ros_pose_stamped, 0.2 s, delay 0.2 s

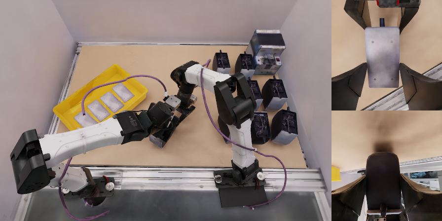R 250 -47 65, -40 31 -86, -63 -78 2, 61. L 195 -3 128, 51 -39 -77, -62 -78 -1, 61. Camera -117 -5 842, 47 -2 -88, -6 -100 -1
right_pose: {position: {x: 0.2504, y: -0.0473, z: 0.0647}, orientation: {x: -0.908, y: 0.325, z: 0.251, w: 0.079}}
right_gripper: {position: 0.0612}
left_pose: {position: {x: 0.1946, y: -0.0030, z: 0.1281}, orientation: {x: 0.887, y: -0.311, z: 0.324, w: 0.109}}
left_gripper: {position: 0.0607}

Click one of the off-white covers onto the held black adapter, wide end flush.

right_gripper: {position: 0.0406}
left_pose: {position: {x: 0.1958, y: -0.0043, z: 0.1299}, orientation: {x: 0.887, y: -0.313, z: 0.324, w: 0.103}}
left_gripper: {position: 0.0757}
